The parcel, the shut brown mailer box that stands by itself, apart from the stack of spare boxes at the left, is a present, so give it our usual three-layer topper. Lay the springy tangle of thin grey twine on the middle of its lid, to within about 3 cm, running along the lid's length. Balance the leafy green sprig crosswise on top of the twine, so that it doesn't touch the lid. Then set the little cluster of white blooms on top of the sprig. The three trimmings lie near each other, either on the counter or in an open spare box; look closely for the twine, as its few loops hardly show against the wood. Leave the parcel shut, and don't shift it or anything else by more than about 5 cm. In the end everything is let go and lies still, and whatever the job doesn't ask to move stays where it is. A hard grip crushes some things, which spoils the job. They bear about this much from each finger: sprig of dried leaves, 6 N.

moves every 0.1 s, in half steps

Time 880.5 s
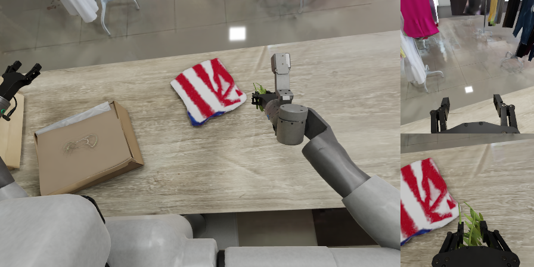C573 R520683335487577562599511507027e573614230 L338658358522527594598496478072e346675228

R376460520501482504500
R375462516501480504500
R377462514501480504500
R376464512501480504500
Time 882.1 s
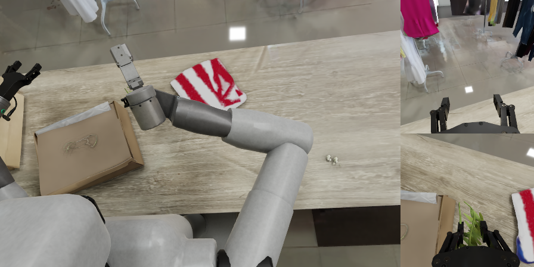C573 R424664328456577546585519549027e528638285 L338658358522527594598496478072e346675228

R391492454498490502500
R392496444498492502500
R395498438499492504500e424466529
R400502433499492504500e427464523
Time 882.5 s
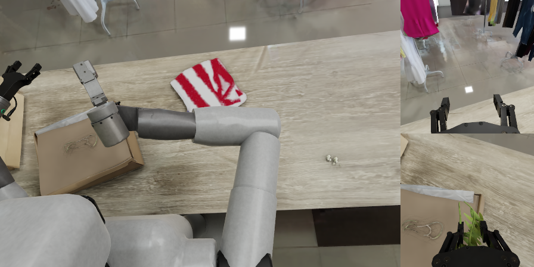C573 R402663317452577542582522553027e511635291 L338658358522527594598496478072e346675228

R407504430
R412508423500496502500
R417510420499496504500e422480504
R433512433e436472503
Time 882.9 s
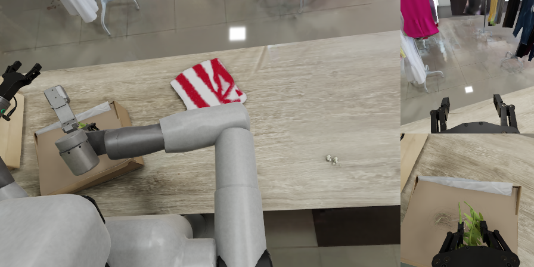C573 R385665301450576541580524554027e496631293 L338658358522527594598496478072e346675228

R445510443500498502500
R463506459
R475506471e473468501
R486504487e487468504
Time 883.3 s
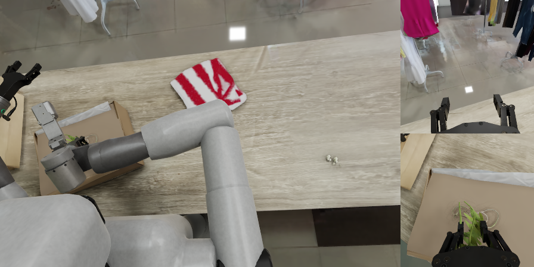C573 R378666293449576540580526554027e488628292 L338658358522527594598496478072e346675228

R496498501
hold
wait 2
R490510508
R485522518
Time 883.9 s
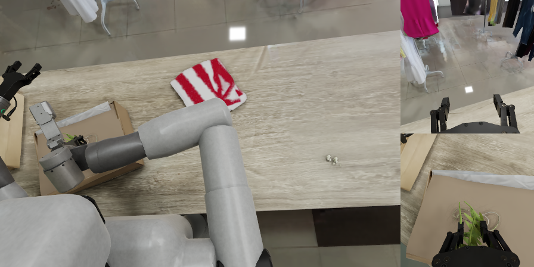C573 R377667295449576540580525555027e487626292 L338658358522527594598496478072e346675228

R484530519
R484532519e494494499
R490528512e496492501
R497520508
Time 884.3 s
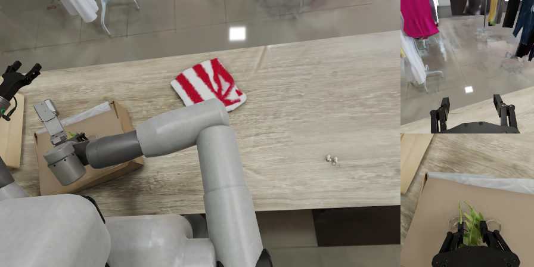C573 R374673298449576540580525555027e486626292 L338658358522527594598496478072e346675228

R498518502
R498520500
R500514500
R500504498
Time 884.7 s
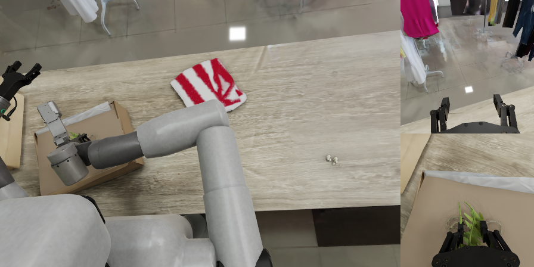C573 R374676298449576540580525555027e486627292 L338658358522527594598496478072e346675228

R500500500498500502516
R500500500498500502516
R500500500498500500511
hold
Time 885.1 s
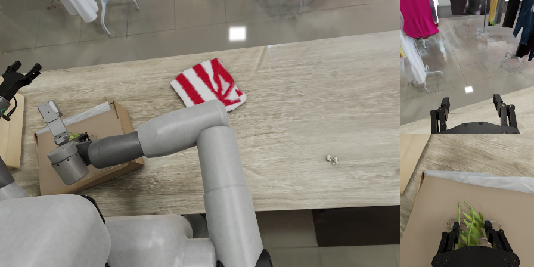C573 R374676298449576540580525555043e486627292 L338658358522527594598496478072e346675228

hold
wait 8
R502484498
R503466496
R513442506504498503500
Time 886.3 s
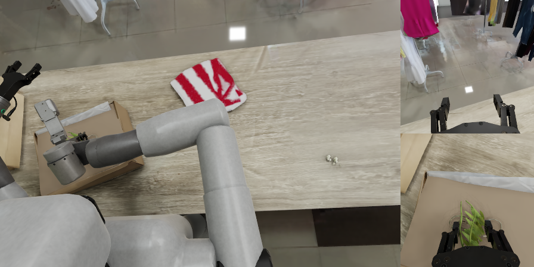C573 R375671298449577539580526555043e488626293 L338658358522527594598496478072e346675228

R524430515505498505500
R559454543506494509500
R586484564510488514500
R616504568510490512500
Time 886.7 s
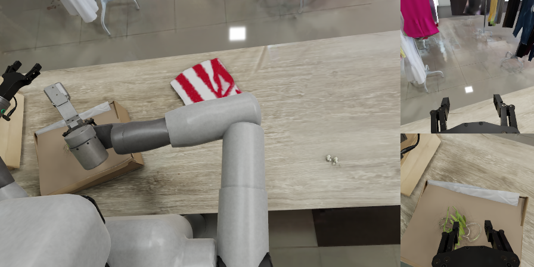C573 R387664307440570539573529562043e506624293 L338658358522527594598496478072e346675228

R627514550507488507500
R632516534505488505500
R635518527506492503500e648524436
R635520517506492501500e637522419
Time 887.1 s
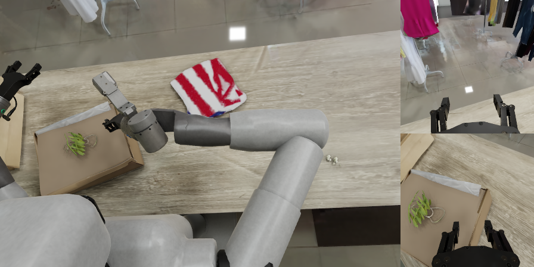C573 R413666313434566536566528570043e537626283 L338658358522527594598496478072e346675228

R633520508504492501500
R635520504504494499500
R636522500505494497500
R635524496505494495500
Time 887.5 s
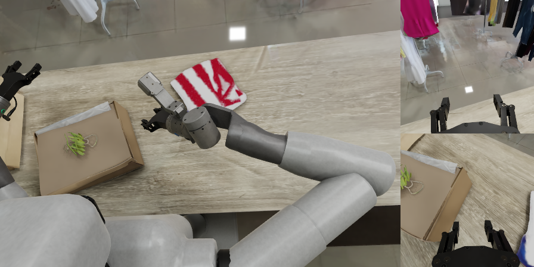C573 R440670313431564534561525575043e560624262 L338658358522527594598496478072e346675228

R636524492503494494500e574480375
R634526488503496494500e558474372
R636526488503496494500
R635524482501496494500
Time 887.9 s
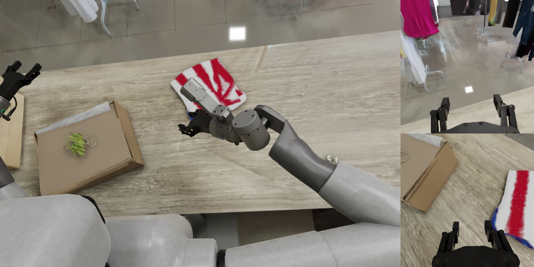C573 R467674310431566531557521580043e571618238 L338658358522527594598496478072e346675228

R635526484501498494500
R633528482503496492500
R636528480503496492500
R635528476501498492500
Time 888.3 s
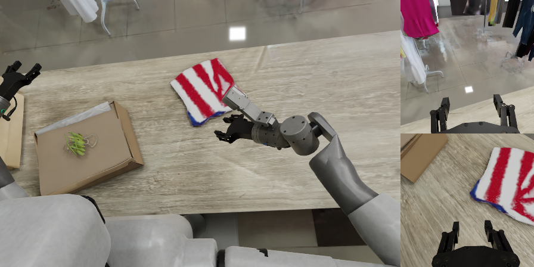C573 R493679306433568530553516583043e573609219 L338658358522527594598496478072e346675228

R635528476501498492500
R633528473501498492500
R633528471502498490500e489458470
R634528469502496490500e489462480
